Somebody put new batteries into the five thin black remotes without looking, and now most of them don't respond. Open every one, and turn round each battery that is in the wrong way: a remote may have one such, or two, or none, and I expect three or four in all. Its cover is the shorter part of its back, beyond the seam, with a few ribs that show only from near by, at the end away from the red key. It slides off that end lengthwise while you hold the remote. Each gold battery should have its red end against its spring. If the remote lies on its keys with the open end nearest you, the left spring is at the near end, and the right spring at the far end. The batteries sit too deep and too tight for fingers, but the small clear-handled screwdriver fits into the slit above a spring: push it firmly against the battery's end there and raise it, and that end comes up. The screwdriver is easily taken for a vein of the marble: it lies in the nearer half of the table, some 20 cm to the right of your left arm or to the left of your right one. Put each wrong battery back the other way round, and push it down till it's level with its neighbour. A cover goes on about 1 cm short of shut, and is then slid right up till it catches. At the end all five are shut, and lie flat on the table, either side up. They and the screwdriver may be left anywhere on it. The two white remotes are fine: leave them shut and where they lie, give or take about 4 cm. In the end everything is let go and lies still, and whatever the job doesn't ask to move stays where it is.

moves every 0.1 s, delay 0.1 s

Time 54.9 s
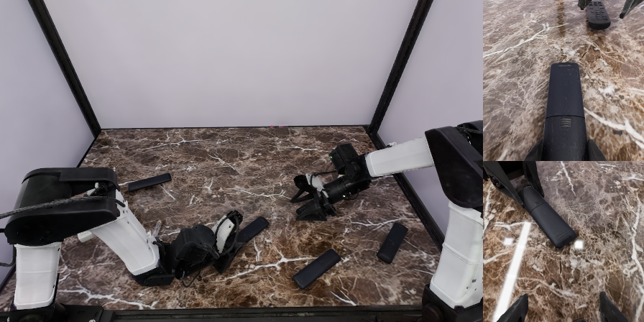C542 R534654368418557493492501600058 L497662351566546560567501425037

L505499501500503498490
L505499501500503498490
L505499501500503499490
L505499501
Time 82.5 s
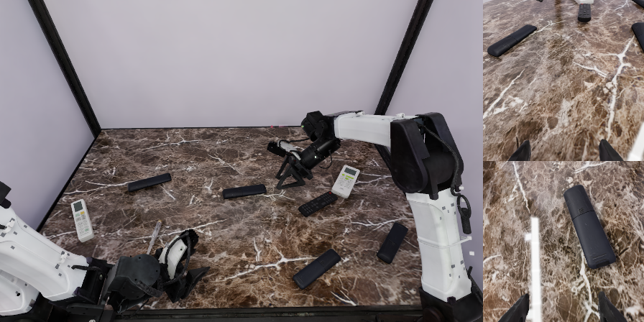C542 R527644385434573486522537590057 L474651331567545558565501424057

R520471443459545472500
R517476442462548471500
R516477443466550471500
R516480446471553472500
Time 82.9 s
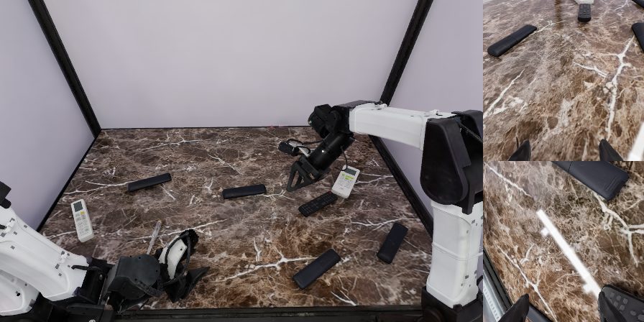C542 R534638372451585484569550553057 L474651331567545558565501424057

R517485448474555472500
R516493451478558473500
R516498454482560474500
R515506455487562475500
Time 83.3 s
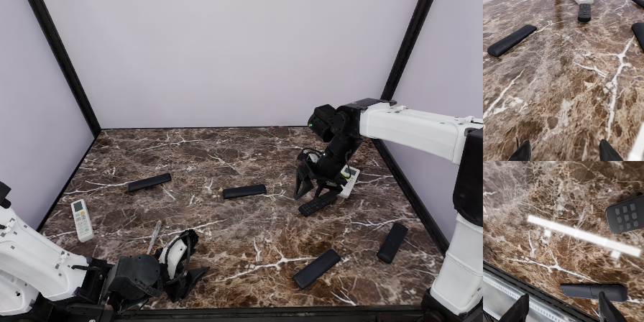C542 R539635358469594486595531500057 L474651331567545558565501424057

R515510456491563476500
R514517458496564479500
R512522462500565481500
R510527464503557485500
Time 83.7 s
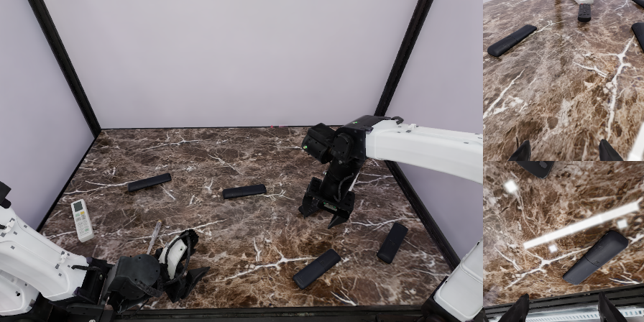C542 R545641344488599490584505445057 L474651331567545558565501424057

R506529467506548488500
R505528472505532491500
R505525476503520494500
R502515487502511498500
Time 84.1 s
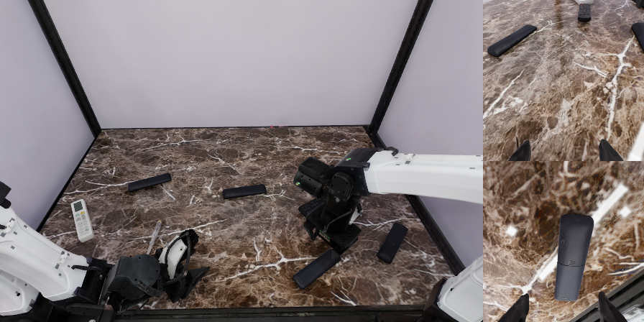C542 R548650334501600495559496419057 L474651331567545558565501424057

R500507492502505500500
R497500495
R497499494
R498499492
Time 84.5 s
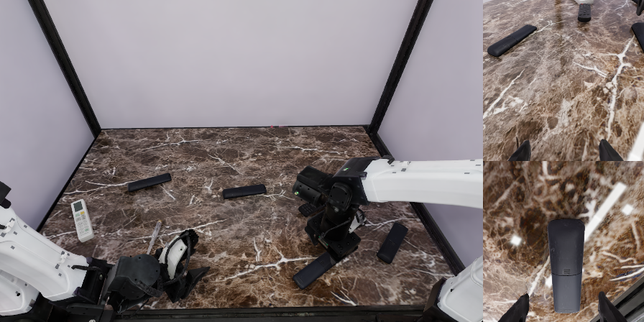C542 R548652334502600497553496416057 L474651331567545558565501424057

R498499492
R498499493
R499500495
R500501497
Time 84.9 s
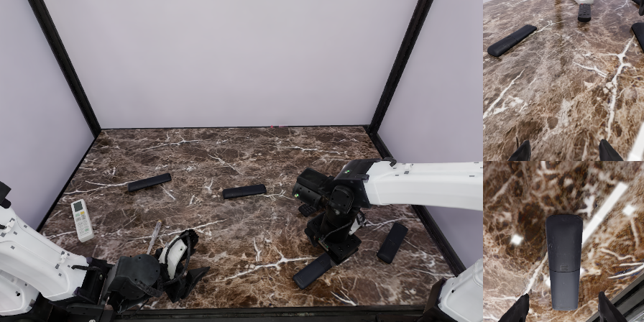C542 R548651332501600498555498416057 L474651331567545558565501424057

R500501498
hold
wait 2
R496505503500499502500
R494511506501499503500
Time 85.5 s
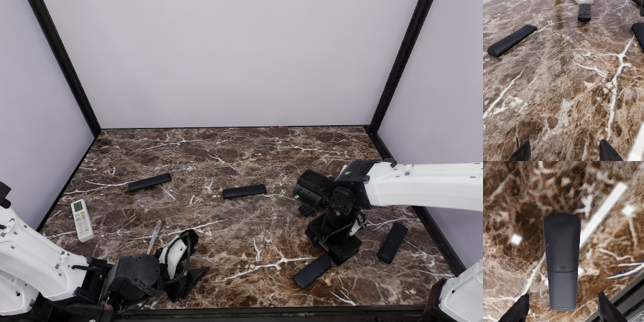C542 R548652332501600498555497416057 L474651331567545558565501424057

R495519506501499503500
R497526506
R500529504
R502530503499498499500
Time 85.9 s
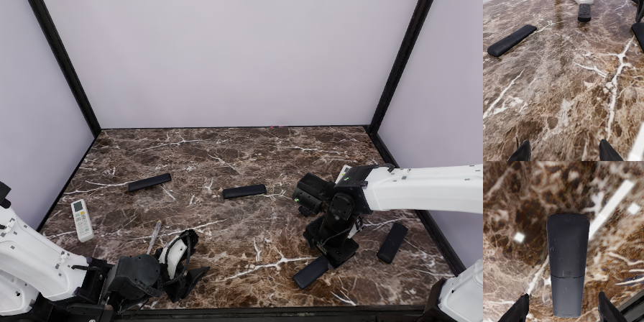C542 R547657332499600499555500417057 L474651331567545558565501424057

R503524501499499498500
R504519501498499498500
R503513502
R503509502
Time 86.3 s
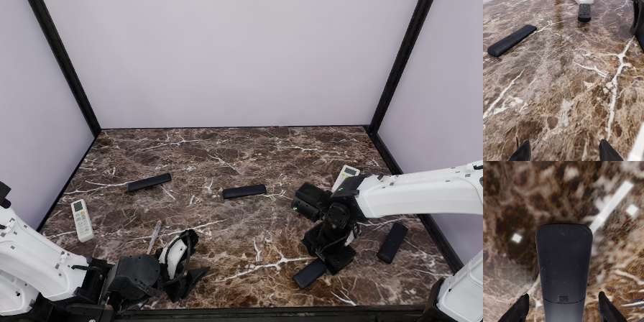C542 R547662332500600498556499417057 L474651331567545558565501424057

R503507502
R504506501
R504506501
R505506500
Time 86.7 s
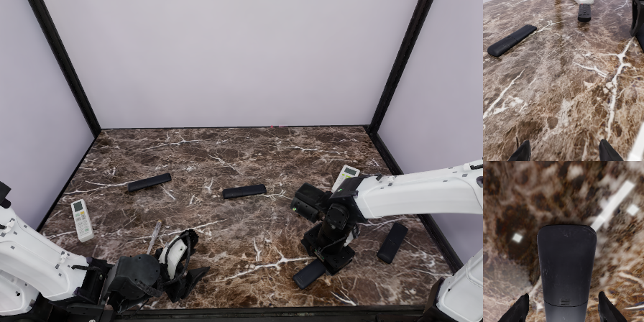C542 R547663332499600498556499417057 L474651331567545558565501424057

R504505500
R503503500
hold
hold
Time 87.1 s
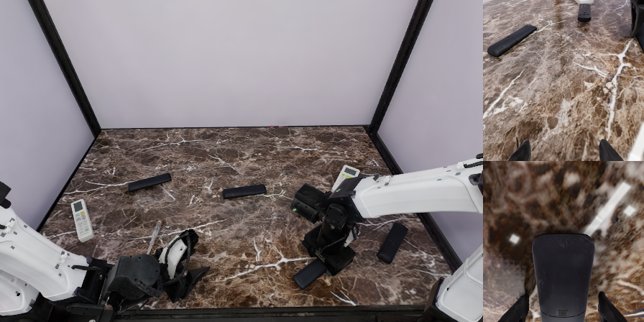C542 R548664332501600497556497417057 L474651331567545558565501424057

hold
hold
R500500500500500500460
R500499500500499500460
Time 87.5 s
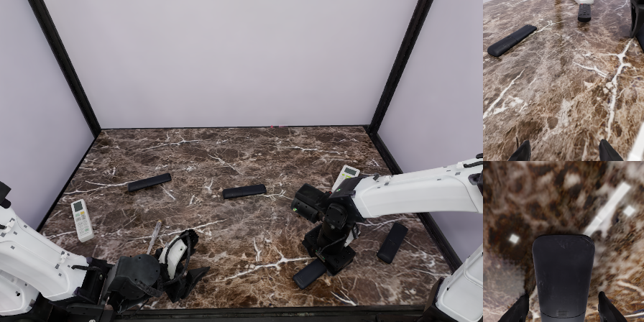C542 R548664332501600497556497417042 L474651331567545558565501424057

R500499500500499500460
R500499501500499500463
R506490495498498497463
R512482489495497494463
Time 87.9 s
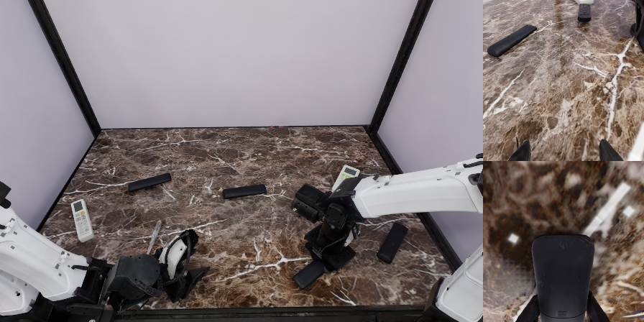C542 R548664332501600497557497418037 L474651331567545558565501424057

R500468497497482496490
R485455507500468500490
R469454518502452505490
R465462519502441505490
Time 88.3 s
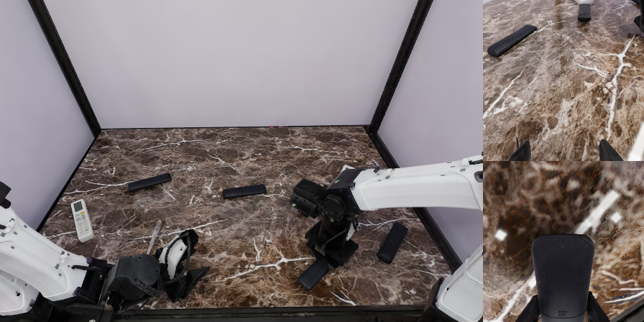C542 R546656334503600495572495431037 L474651331567545558565501424057

R470476512500434501490
R472485508499430499490
R473487508499429499490
R472486510500428501490
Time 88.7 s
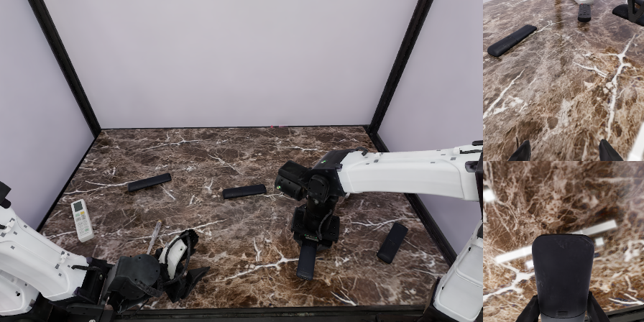C542 R538652339504600496599496485037 L474651331567545558565501424057

R471487510500428502490
R471488510500428502490
R471490509500428502490
R470491509500427502490
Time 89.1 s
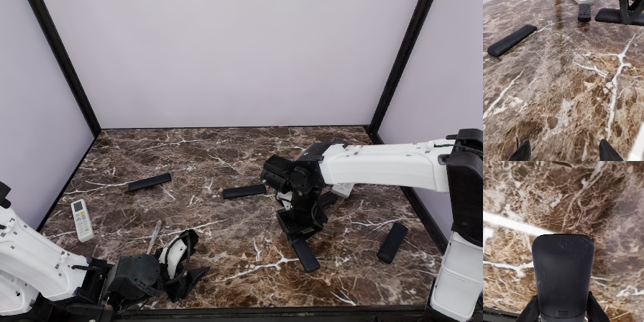C542 R531650343504600497588498548037 L474651331567545558565501424057

R470491509500427502490
R469491509500427502490
R469492510500427502490
R469493509500427502490
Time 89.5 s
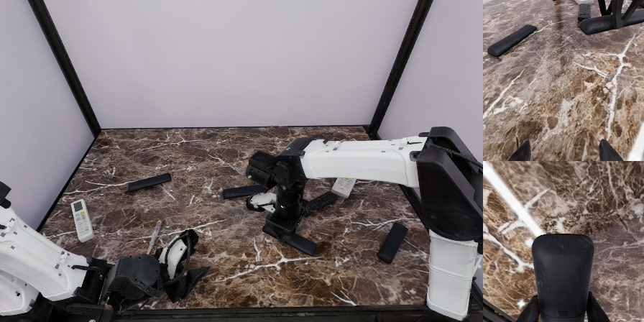C542 R523651347504600498539500592037 L475651331567545558565501424057

R469495509500428502490
R468496509500428502490
R465500511501432503490
R463502513501435503490
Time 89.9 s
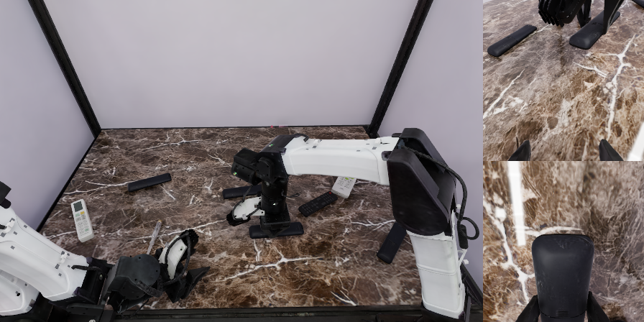C542 R515653351503600499476502597037 L475651331567545558565501424057

R462509513503451503490
R461514513503465504490
R472516507503479503490
R478516504503487503490
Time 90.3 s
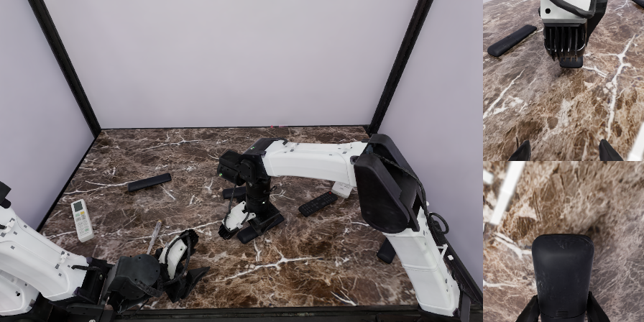C542 R507660355503600499441503581037 L475651331567545558565501424057

R485509502503493503490
R488506500502495503490
R491503498502497502490
R493502497501497501490
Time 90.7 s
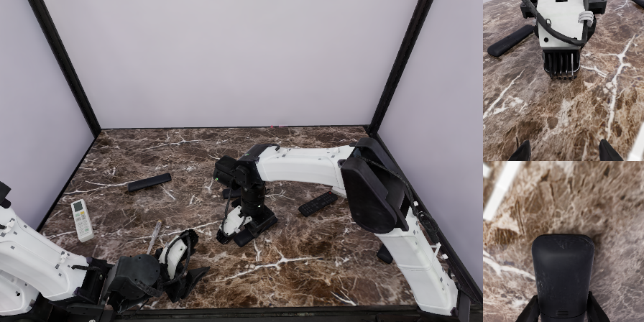C542 R505663357501600500437501578037 L475651331567545558565501424057

R494501496
R494500496
R494500496
R494499496
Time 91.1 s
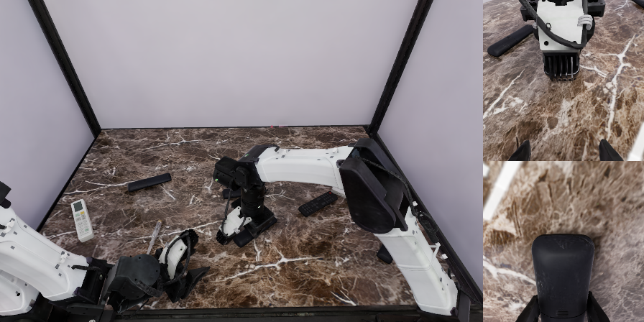C542 R505663356501600500437501577037 L475651331567545558565501424057

R494498497
R496498498
R497498500
R498498502
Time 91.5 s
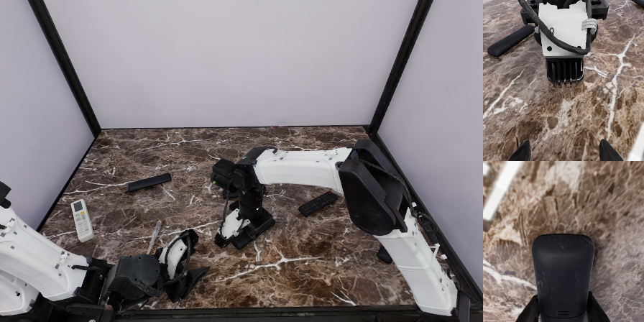C542 R504663355501600500435501576037 L475651331567545558565501424057

R499498502
R499498502
R499498502
R499498502
R499498502
R499498502
R499498502
R499498502
R499499501
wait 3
R500500501500500500531
R500500501500500500531
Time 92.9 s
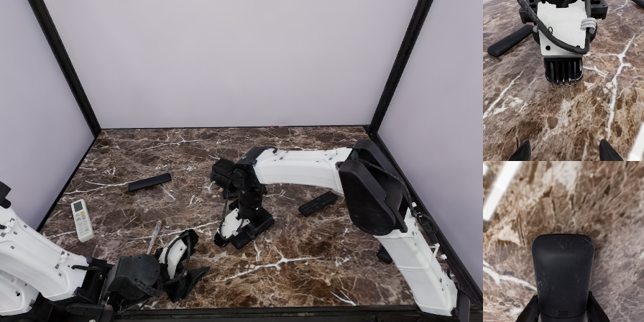C542 R503663355501600500435500576038 L475651331567545558565501424057

R500500500500500500529
hold
hold
hold
